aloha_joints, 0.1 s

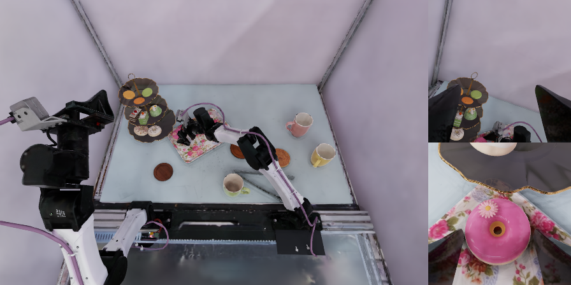R joints 44 147 110 10 -32 -15, 418 205 22, 18 90 -40, 98 -20 -1, 77. L joints 0 42 91 -34 -10 -19, 176 330 555, 95 18 27, 7 -93 37, 83. Camera -176 9 951, 51 2 -86, 1 -100 -2
[0.001, 0.731, 1.596, -0.597, -0.177, -0.328, 0.99, 0.775, 2.570, 1.913, 0.168, -0.558, -0.263, 0.92]

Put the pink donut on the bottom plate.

[-0.012, 0.740, 1.588, -0.614, -0.186, -0.326, 1.00, 0.780, 2.571, 1.915, 0.170, -0.542, -0.246, 0.84]
